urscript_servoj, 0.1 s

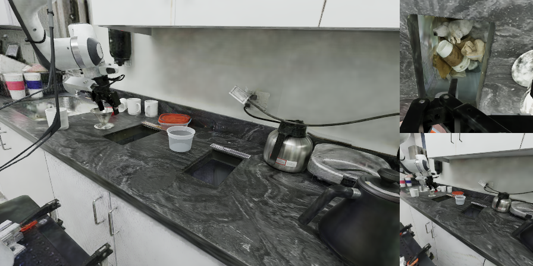R joints 18 12 14 -126 -20 150 41, 526 308 103, 25 2 -97, -9 100 0, 88. Camera 11 -469 369, 80 47 -36, 54 -84 8
servoj([0.3073, 0.2156, 0.2445, -2.1975, -0.3543, 2.6176, 0.7224])
rq_move(1)

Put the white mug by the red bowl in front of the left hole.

servoj([0.3206, 0.1841, 0.2893, -2.1971, -0.2937, 2.5533, 0.6800])
